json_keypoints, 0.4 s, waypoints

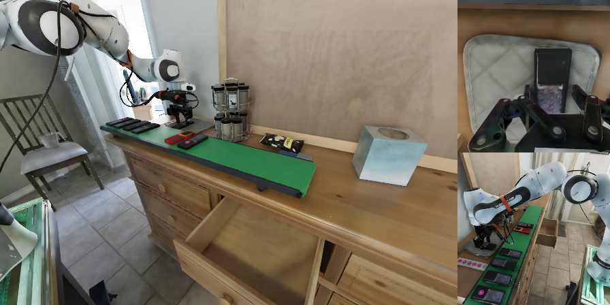R 697 254 25, -1 1 -100, -25 97 1, 69. Camera 250 -611 335, 59 66 -47, 73 -68 -4
{"arm": {"points": [698.5, 252.5, 144.9, 708.4, 210.7, 24.4, 686.4, 296.5, 25.4]}}

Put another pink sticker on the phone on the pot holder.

{"arm": {"points": [695.4, 257.5, 169.2, 705.7, 214.8, 49.1, 683.8, 300.3, 49.3]}}
